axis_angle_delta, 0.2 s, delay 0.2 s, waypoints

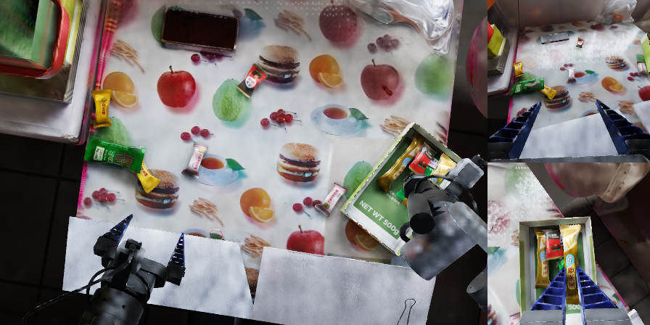R 413 -275 63, 37 -24 -90, -53 -85 0, 19. L 253 260 139, 79 -16 -59, -20 -98 0, 103. Camera 363 105 1084, 4 1 -100, 15 -99 0

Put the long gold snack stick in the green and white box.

right position: 0.2 -0.1 -1.4; rotation: 0.04 -0.07 1.00 0.8; gripper: 1.3
left position: 0.0 0.0 0.0; rotation: 0.57 -0.11 0.81 0.8
